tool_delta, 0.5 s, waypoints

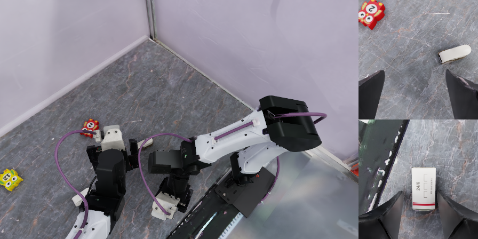R -12 781 132, -21 76 -61, -94 2 35, 48. L -190 693 276, -20 46 87, 98 4 20, 84. Camera 805, 1 87 50, 100 -1 0

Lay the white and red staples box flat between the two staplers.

R501504500498500499499 L500500500500500500501
